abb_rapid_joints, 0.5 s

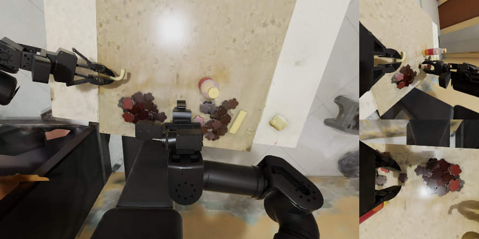R joints -32 -34 83 -121 57 81 89, 273 -110 39, 0 0 -100, 100 1 0, 48. L joints -52 41 -81 -60 33 -26 -69, 397 110 96, -28 -80 -53, -94 33 0, 9. Camera 460 -101 695, -31 -1 -95, 2 -100 0
T_ROB_R: MoveAbsJ [-32.1,-34.2,82.8,-120.5,56.5,81.3,88.7], vmax, fine, tool0;
T_ROB_R: g_MoveTo 47.7;
T_ROB_L: MoveAbsJ [-51.7,41.3,-80.6,-59.7,33.5,-25.9,-69.2], vmax, fine, tool0;
T_ROB_L: g_MoveTo 8.9;

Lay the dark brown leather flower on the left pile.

T_ROB_R: MoveAbsJ [-30.7,-33.8,82.1,-119.4,55.8,80.6,86.8], vmax, fine, tool0;
T_ROB_R: g_MoveTo 48.5;
T_ROB_L: g_MoveTo 2.2;
